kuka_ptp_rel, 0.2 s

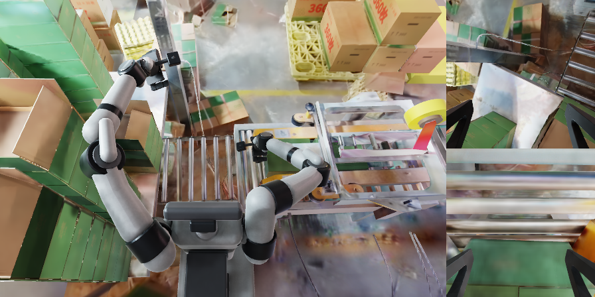R joints -55 46 -75 -90 -4 31 -54, 444 -211 70, 1 0 -100, 100 6 1, 89. L joints -120 33 -106 -61 62 17 -49, 565 194 504, 52 -20 -83, -84 -32 -44, 89. Camera -151 -49 1250, 47 1 -88, 1 -100 0

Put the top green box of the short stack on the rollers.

R: GRIP(88.7)
L: PTP_REL {A1 6.54, A2 -2.05, A3 3.78, A4 10.92, A5 -11.03, A6 -8.58, A7 -8.31}
L: GRIP(89.0)
